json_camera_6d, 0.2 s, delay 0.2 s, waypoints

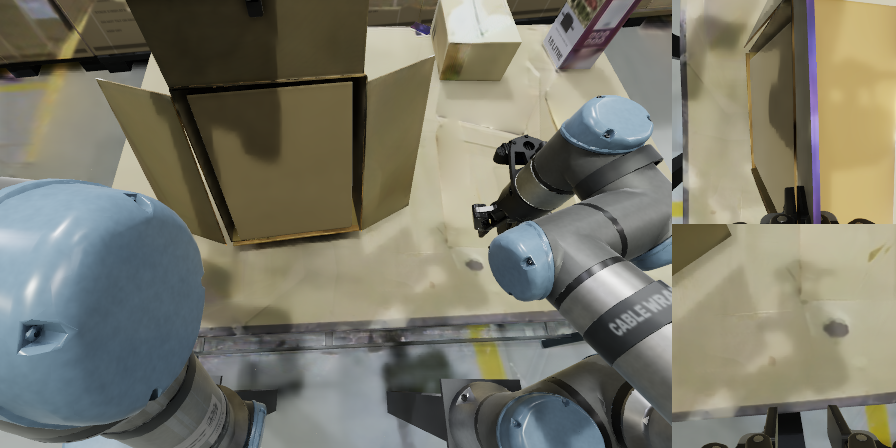R 308 14 657, -1 41 91, 100 3 -1, 36. L -119 -316 481, -1 47 88, -11 -88 47, 5. Camera 900, 1 -44 -90
{"right": {"position": [0.308, 0.014, 0.657], "rotation": [0.032, -0.911, 0.411, 0.999, 0.032, -0.007], "gripper": 0.036}, "left": {"position": [-0.119, -0.316, 0.481], "rotation": [-0.994, 0.091, -0.056, -0.107, -0.877, 0.469], "gripper": 0.005}}

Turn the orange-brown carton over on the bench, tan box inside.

{"right": {"position": [0.338, 0.000, 0.661], "rotation": [0.046, -0.910, 0.411, 0.999, 0.044, -0.013], "gripper": 0.036}, "left": {"position": [-0.109, -0.314, 0.471], "rotation": [-1.000, 0.014, -0.014, -0.018, -0.899, 0.437], "gripper": 0.000}}
